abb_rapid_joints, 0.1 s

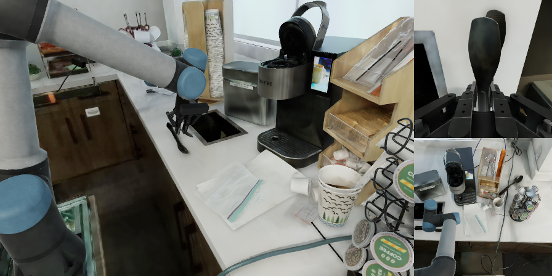R joints -172 -77 111 -116 -70 -262, 457 286 58, -17 32 -93, -98 0 18, 17. Camera 208 -551 488, 34 81 -48, 90 -42 -8
MoveAbsJ [-171.9,-76.9,110.5,-116.1,-70.0,-261.8], vmax, fine, tool0;
g_MoveTo 16.5;

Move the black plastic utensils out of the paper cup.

MoveAbsJ [-171.7,-76.6,110.6,-116.3,-70.2,-261.6], vmax, fine, tool0;
g_MoveTo 51.5;
